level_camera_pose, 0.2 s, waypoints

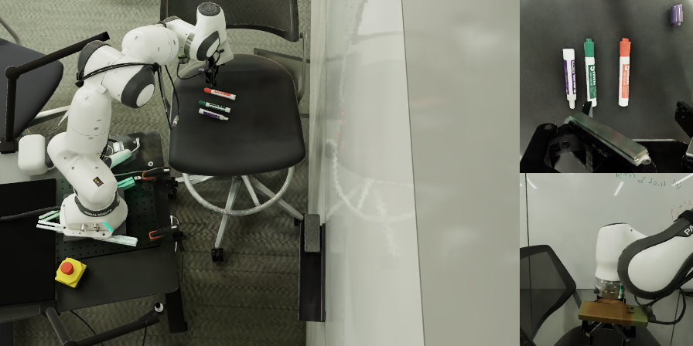R -149 1873 1314, 2 100 -2, 30 1 95, 85. Camera 1982, 0 90 44, 100 0 0
R463968579502600498530501595085

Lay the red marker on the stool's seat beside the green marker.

R462969578500600500529500596085
